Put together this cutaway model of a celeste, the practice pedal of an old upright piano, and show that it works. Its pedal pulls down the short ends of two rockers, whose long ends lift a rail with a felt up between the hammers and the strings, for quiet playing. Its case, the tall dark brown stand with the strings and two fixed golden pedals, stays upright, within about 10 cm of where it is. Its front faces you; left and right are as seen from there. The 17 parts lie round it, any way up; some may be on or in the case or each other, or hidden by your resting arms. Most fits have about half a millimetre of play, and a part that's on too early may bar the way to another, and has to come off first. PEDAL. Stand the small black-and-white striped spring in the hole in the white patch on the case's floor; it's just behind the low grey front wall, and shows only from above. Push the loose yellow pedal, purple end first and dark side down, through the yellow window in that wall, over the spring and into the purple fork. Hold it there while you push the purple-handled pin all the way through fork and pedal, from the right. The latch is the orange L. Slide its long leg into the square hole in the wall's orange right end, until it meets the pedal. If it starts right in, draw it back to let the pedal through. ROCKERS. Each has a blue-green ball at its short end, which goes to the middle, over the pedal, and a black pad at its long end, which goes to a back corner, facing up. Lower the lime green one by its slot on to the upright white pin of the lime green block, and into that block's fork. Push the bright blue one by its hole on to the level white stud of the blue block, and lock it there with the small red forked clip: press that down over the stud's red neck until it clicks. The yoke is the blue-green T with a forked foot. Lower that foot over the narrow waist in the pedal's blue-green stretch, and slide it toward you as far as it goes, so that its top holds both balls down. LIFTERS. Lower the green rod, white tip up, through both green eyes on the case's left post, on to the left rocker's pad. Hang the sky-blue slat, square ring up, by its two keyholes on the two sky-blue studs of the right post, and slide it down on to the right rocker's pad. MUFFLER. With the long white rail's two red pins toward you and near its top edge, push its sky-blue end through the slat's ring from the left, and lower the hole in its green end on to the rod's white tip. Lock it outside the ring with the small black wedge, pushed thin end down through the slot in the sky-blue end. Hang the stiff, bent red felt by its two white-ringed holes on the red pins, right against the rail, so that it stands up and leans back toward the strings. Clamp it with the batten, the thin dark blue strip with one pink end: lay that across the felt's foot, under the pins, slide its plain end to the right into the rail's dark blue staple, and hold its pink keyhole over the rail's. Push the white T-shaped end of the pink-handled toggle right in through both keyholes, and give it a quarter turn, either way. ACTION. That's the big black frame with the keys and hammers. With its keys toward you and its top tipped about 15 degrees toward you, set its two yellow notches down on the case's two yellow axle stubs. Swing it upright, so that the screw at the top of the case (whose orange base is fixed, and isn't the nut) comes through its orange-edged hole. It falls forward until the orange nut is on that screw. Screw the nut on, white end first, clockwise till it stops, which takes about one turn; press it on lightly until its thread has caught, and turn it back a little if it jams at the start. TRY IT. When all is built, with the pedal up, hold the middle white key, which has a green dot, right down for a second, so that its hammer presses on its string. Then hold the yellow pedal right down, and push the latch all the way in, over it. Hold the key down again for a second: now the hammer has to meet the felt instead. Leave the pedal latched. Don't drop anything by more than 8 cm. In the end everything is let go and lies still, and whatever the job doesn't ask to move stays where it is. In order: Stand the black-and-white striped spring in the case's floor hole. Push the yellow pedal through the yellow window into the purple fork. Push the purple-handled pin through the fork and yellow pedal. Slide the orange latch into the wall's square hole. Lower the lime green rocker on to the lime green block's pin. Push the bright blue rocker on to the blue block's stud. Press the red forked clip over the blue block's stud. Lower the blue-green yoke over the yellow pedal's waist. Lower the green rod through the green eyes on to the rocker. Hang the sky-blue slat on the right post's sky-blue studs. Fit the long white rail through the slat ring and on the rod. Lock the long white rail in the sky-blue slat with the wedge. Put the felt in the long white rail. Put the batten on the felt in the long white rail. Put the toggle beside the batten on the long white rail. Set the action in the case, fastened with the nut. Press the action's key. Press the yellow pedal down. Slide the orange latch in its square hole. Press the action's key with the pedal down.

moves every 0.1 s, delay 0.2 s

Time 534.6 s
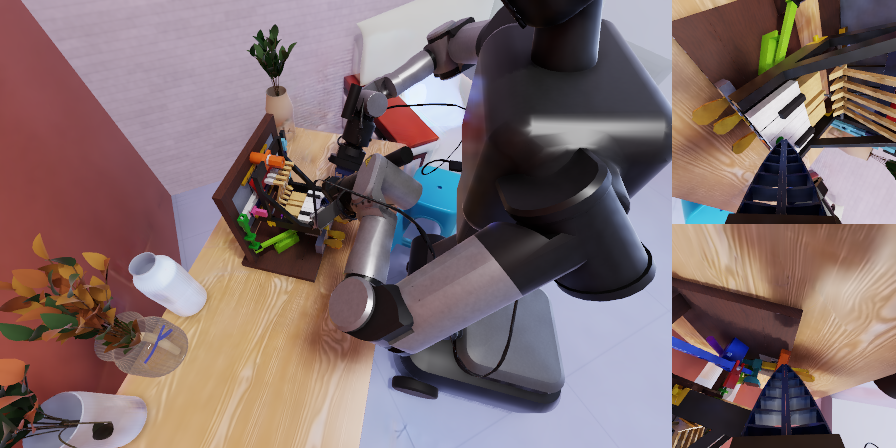C556 R501684400468582452595529486000e580599460 L491662370449576539440435547000e515612278

L501506499
L501506499
L501506500
L501505499
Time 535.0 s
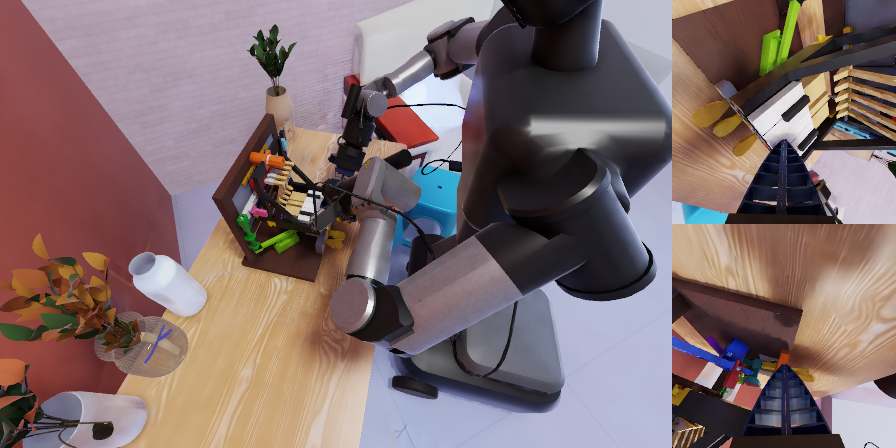C556 R501684400468582452595529486000e580599460 L491663370449576539440435547000e516613278

L501505499
L501506499
L501505498
L502505498
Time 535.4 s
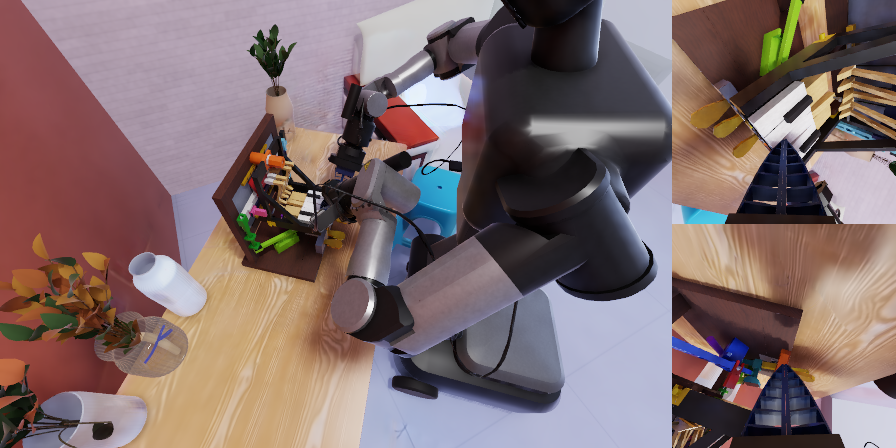C556 R501684400468582452595529486000e580599460 L491664370448576540441435547000e516613278

L502505497
L502505497
L502505497
L502505497
L502505497
L502505497
L502505497
L502505497
L502505497
L502505497
L502505497
L502505497
L502505497
L502505497
L502505497
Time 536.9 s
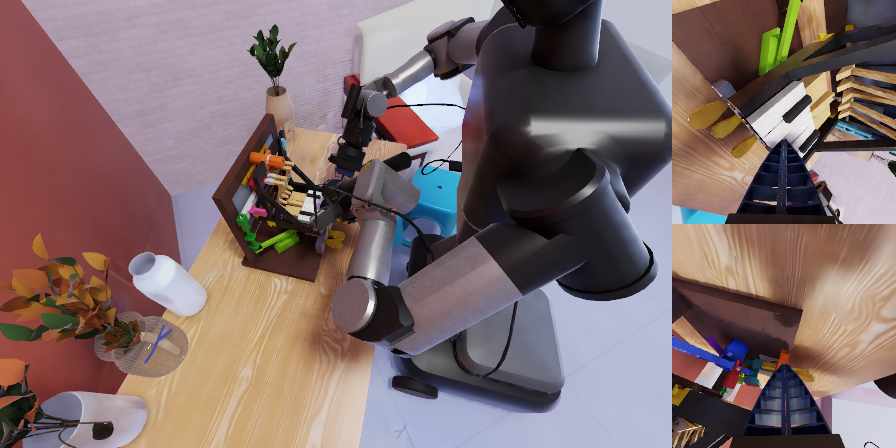C556 R501684400468582452595529486000e580599460 L491665370448576540441435547000e516614278

L502505497
L502505497
L502505497
L502505497
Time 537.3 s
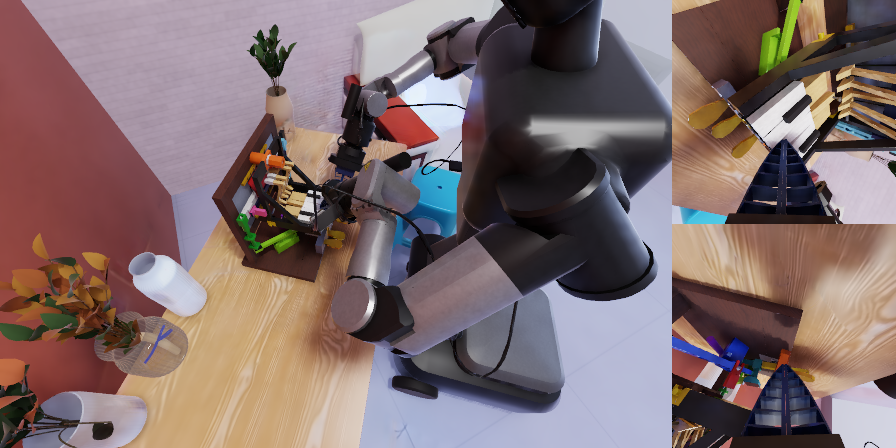C556 R501684400468582452595529486000e580599460 L491665370448576540441435547000e516614278

L502505497
L502505497
L502505497
L502499497
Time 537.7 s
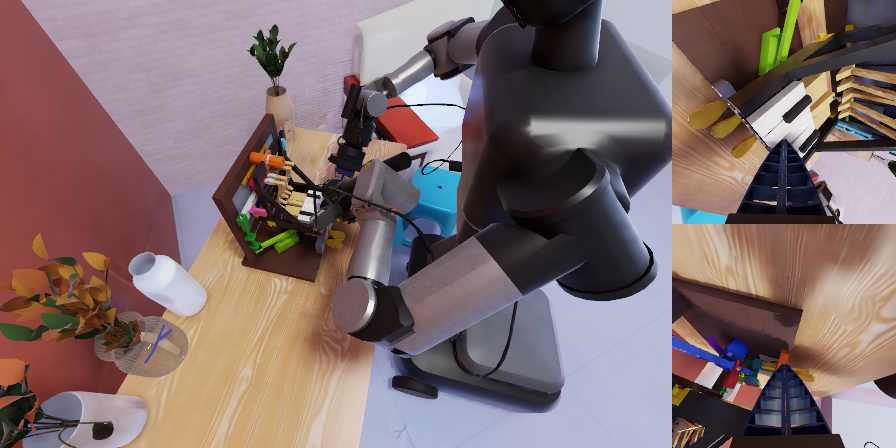C556 R501684400468582452595529486000e580599460 L491665370448576540441435547000e516613278

L502493497
L501493498
L501490498
L504488495
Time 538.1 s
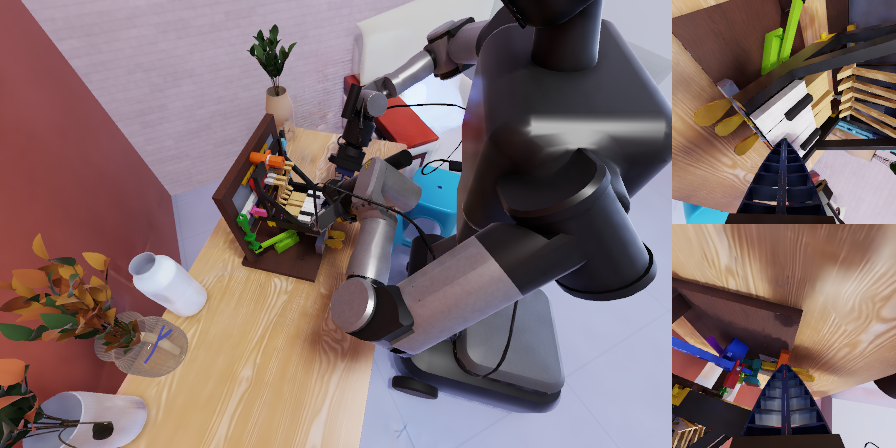C556 R501684400468582452595529486000e580599460 L491664370449577539440436548000e516613278

L504485495
L503486496
L501491497
L502491497
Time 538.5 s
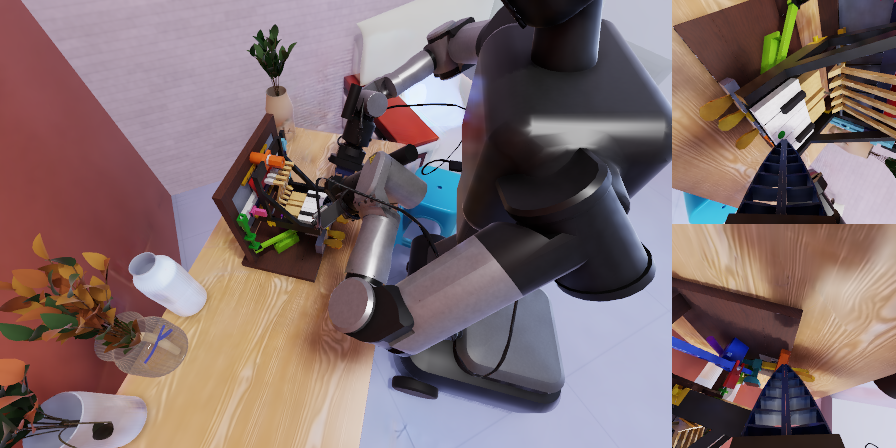C556 R501684400468582452595529486000e580599460 L493660369449577539440436548000e515612278

L504488495
L504486496
L504486495
L503489496
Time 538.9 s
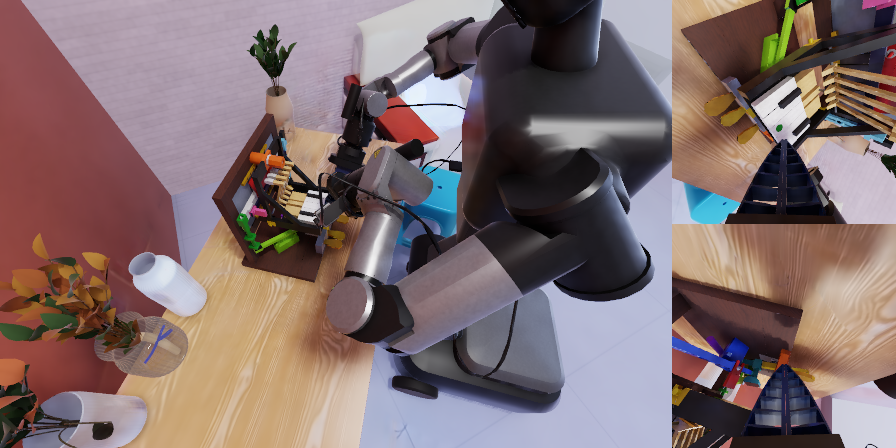C556 R501684400468582452595529486000e580599460 L495655367449577539440436548000e514611278

L500494498
L499498499
hold
hold
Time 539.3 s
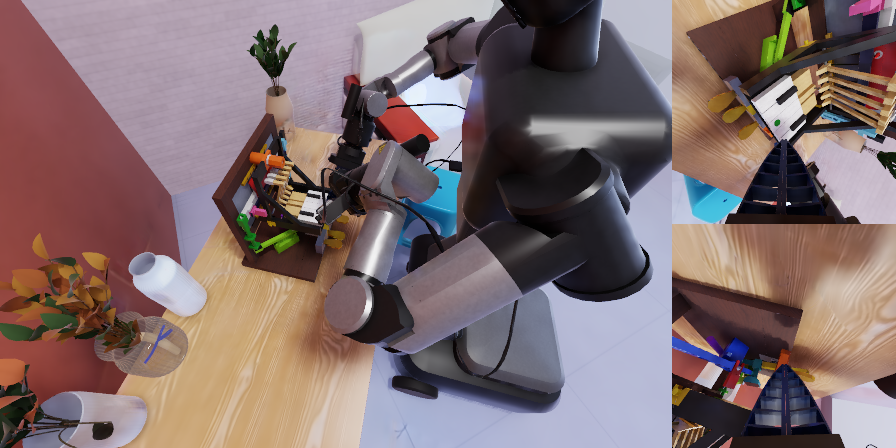C556 R501684400468582452595529486000e580599460 L496652366449577539440436548000e513610277

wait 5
R502495503500500500540 L503495497501500500540
R504490506500500500540 L506491495501500500540
R503491505501500500540 L505494496500500499540
R503492504501500499530 L505494496500500499530
R504489505500500500517 L505490495500500500517e493489500
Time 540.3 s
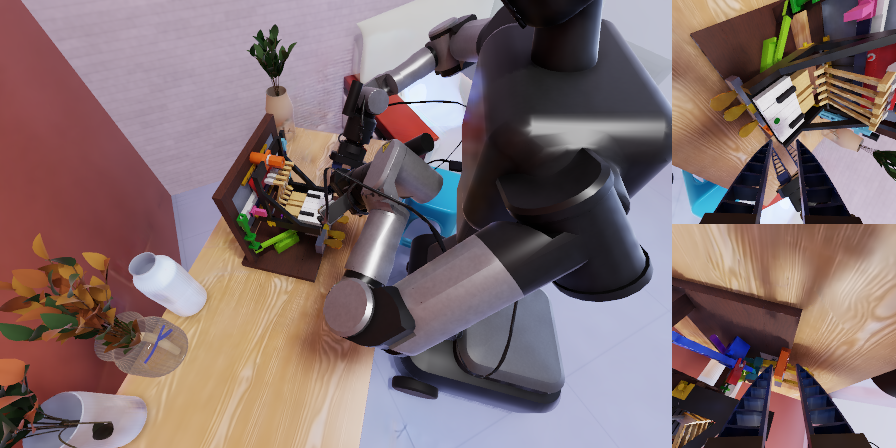C556 R502682401468582453595529485035e581598461 L497650365449576540440436547036e513609277

R502490505500500500507 L504493497500500501506e492488501
R501496502 L502498499
hold
hold
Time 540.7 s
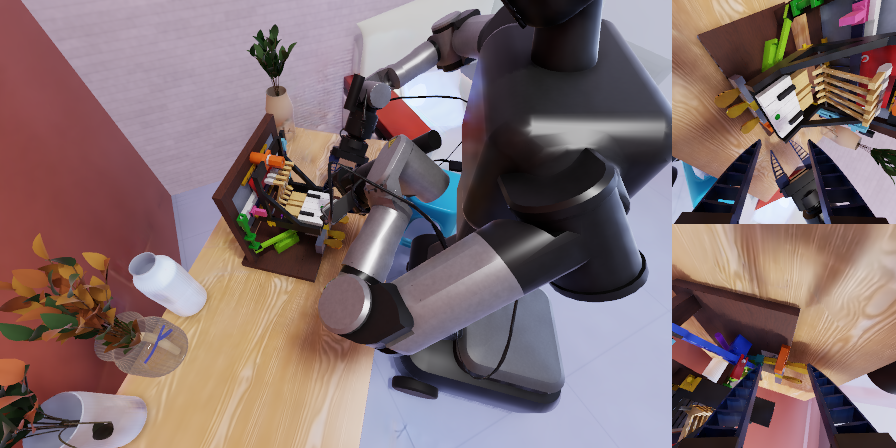C556 R503679403468582453595528486058e582595463 L499647364449576539440435547059e511606277

hold
hold
hold
hold
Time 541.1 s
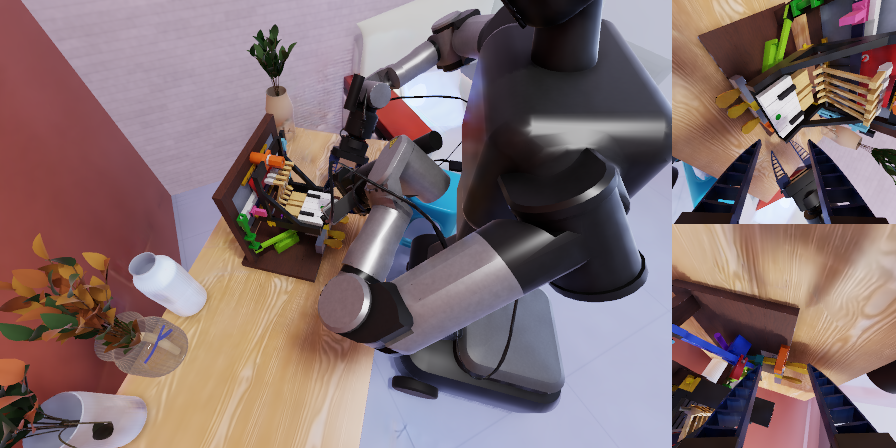C556 R503679403468582453595528486058e582595463 L499647364449576539440435547059e511606277

hold
hold
hold
hold
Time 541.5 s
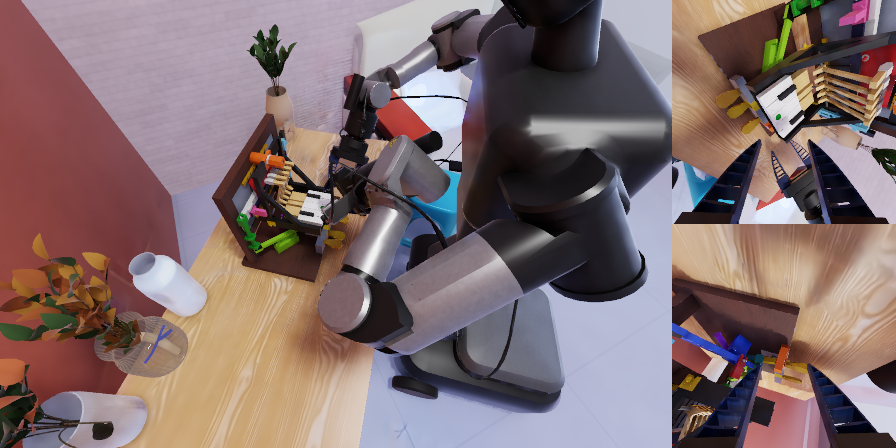C556 R503679403468582453595528486058e582595463 L499647364449576539440435547059e511606277

hold
hold
hold
hold
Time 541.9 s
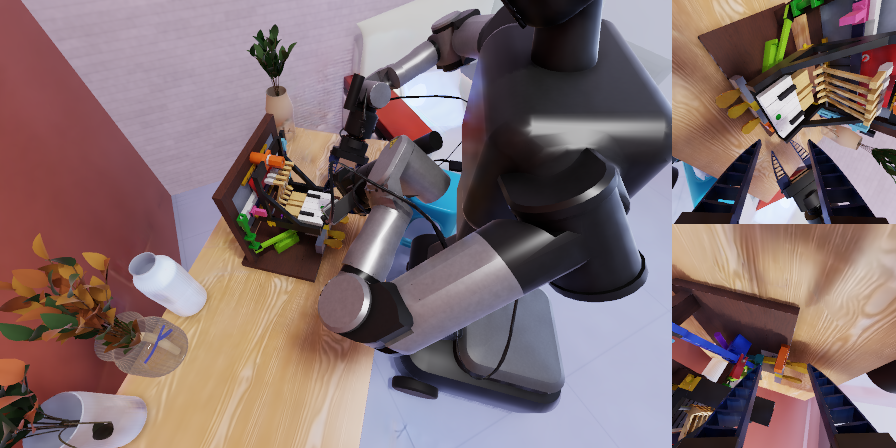C556 R503679403468582453595528486058e582595463 L499647363449576539440435547059e511606277

done
